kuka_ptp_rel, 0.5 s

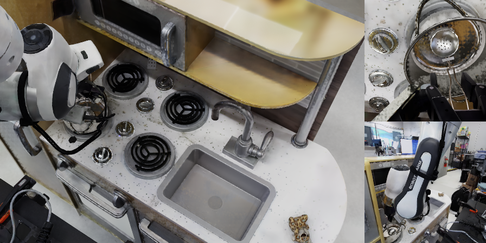R joints 17 53 1 -108 -15 180 16, 626 240 90, 29 12 -95, -29 96 3, 35. Camera 212 -341 990, 45 31 -84, 56 -83 0

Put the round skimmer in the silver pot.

PTP_REL {A1 -9.18, A2 -13.80, A3 3.70, A4 -15.20, A5 -1.79, A6 1.25, A7 -4.10}
GRIP(35.5)
